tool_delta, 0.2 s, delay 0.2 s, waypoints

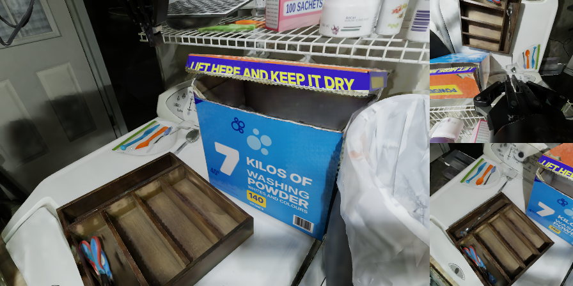R -130 97 530, 9 99 9, -76 1 65, 13. Camera 433, -5 56 82, 100 9 0

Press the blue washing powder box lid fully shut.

R483422471498503494500
